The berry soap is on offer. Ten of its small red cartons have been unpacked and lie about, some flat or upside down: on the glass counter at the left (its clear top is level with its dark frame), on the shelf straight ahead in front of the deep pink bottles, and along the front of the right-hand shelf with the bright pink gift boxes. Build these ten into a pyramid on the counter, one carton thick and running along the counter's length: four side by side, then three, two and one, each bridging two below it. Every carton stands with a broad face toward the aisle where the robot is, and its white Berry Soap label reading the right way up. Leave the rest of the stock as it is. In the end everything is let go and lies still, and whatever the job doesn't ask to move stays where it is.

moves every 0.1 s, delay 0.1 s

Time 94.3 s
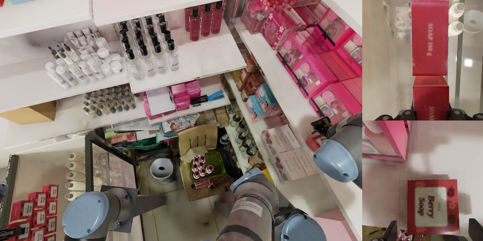C565 R623650290524597509536500407088 L333690213500600499597501525032

R503518501500499500460 L500504501500500500522
R501511500500499500460 L500503500500500500522
R500506500500499500460 L500502500500500500522
R499503500 L500501500500500500522
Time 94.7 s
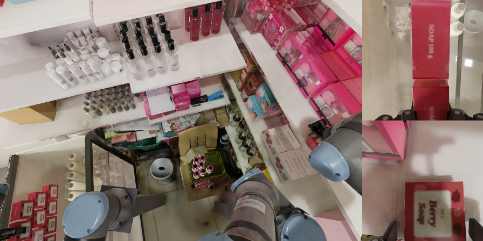C565 R624655291524597509536500407088 L333691213500600499597501525032

R499502500500500500460 L500501500500500499520
R499502499500500501460
R498490500500500501460 L500484500
R497477500500500500460 L500467500
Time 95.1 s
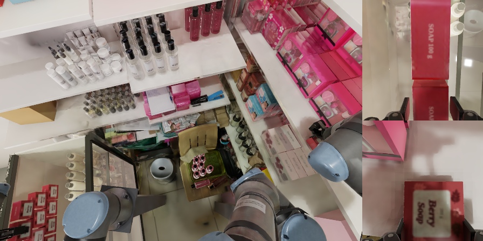C565 R625655291525596509537500407067 L333692213500600499597500525054

R486469504501495497460 L506450509501503499508
R477462510502490493490 L512438518501506498508
R455466518504481487490 L526432538501513496508
R437470525505472482490 L538429554500519494508
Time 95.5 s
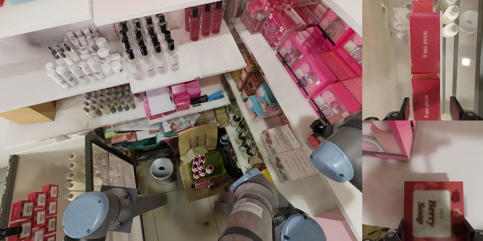C565 R622649292526596511540499408067 L334682215502600499597499523056

R420474532508464478490 L550430567501524492500
R408477536510458476490 L558431574501527491500
R400478538512454476490 L563432578501528490500
R394478538513452477490 L566433579502529490500
